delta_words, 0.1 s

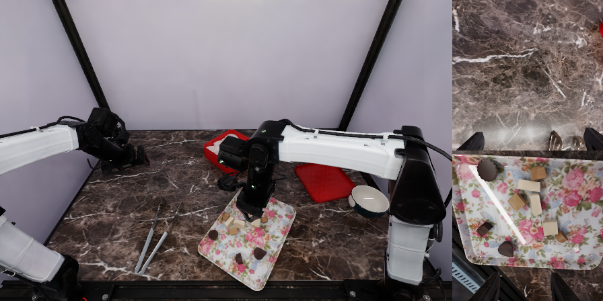R 68 514 342, -4 100 -1, 50 3 86, 51. L -320 519 524, 22 89 41, 95 -28 11, 95. Camera 652, -1 65 76, 100 1 0

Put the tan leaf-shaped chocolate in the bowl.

R left 3 up 6 near 5 ccw 3 tipright 3 close 1
